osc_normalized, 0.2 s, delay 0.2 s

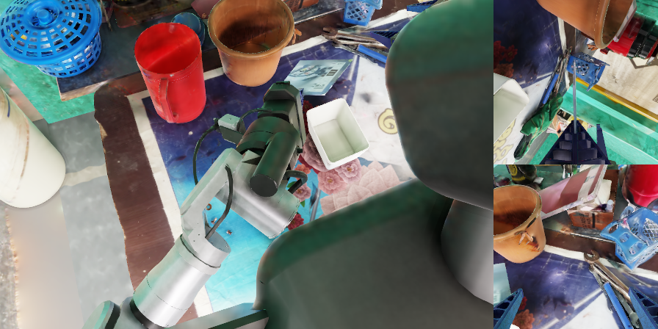R 442 -299 208, 80 28 -53, 29 -95 -7, 103. L 382 -75 184, 66 -60 -45, 55 -1 84, 2. Camera 20 185 842, 37 -16 -91, -40 -92 0

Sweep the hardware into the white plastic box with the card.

[-0.140, 0.232, 0.040, 0.370, 0.129, -0.010, -1.00, 0.000, 0.000, 0.000, 0.000, 0.000, 0.000, 1.00]
